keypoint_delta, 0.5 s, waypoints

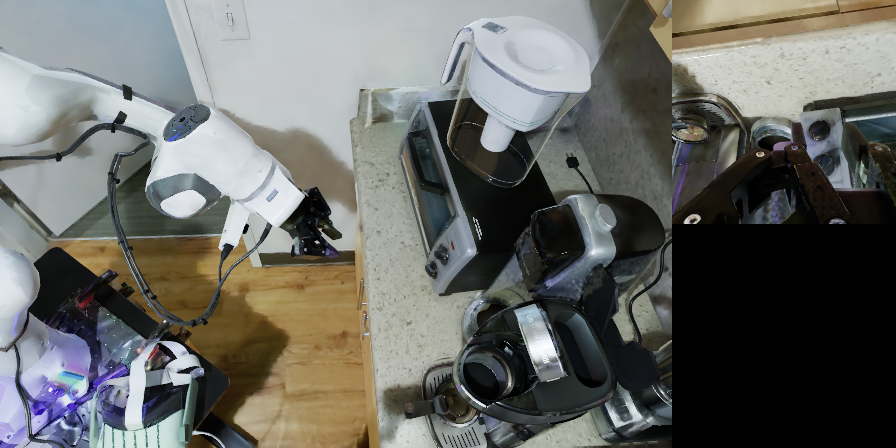R -5 729 420, 57 82 -7, 12 0 99, 33. Camera 937, 0 84 54, 100 0 0

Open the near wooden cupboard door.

R477569510496505498493505515
